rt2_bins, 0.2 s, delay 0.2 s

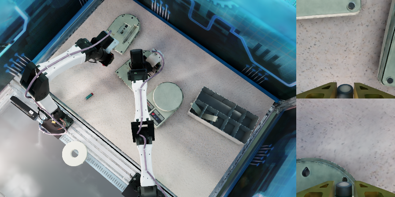R 524 54 79, 73 -10 -68, -14 -99 -1, 13. L 387 256 107, 30 -1 -95, 1 -100 2, 13. Camera 138 -195 1281, 17 13 -98, 62 -79 0

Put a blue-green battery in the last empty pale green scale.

0 128 128 128 128 128 128 255 152 131 129 129 124 131 255
